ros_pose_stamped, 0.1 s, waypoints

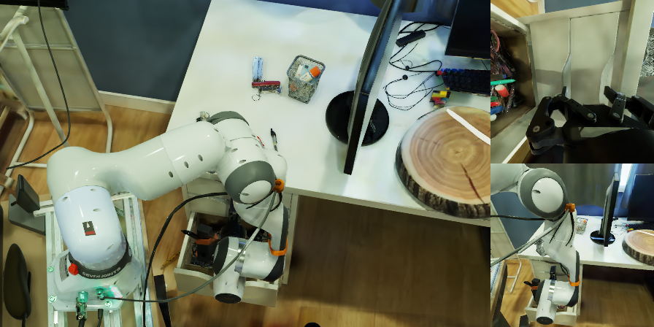R 355 253 -110, 26 94 -21, 7 20 98, 88. Camera 183 -659 1476, 12 55 -83, 98 -21 0
pose: {position: {x: 0.3551, y: 0.2528, z: -0.1104}, orientation: {x: 0.109, y: 0.771, z: 0.622, w: 0.082}}
gripper: {position: 0.0879}

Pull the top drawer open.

pose: {position: {x: 0.3572, y: 0.2626, z: -0.1104}, orientation: {x: 0.105, y: 0.771, z: 0.623, w: 0.082}}
